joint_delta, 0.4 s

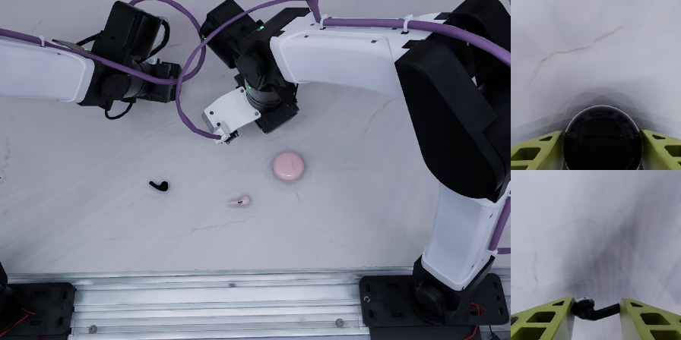R joints 42 107 70 -40 13 -79, 308 -79 40, 30 -3 -95, 82 52 24, 31. L joints -31 109 54 0 -10 -14, 390 111 16, 57 -12 -81, -21 -98 0, 50. Camera -98 -51 706, 41 -1 -91, -2 -100 0

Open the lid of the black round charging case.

R524553534450587329496 L500500500500500500459
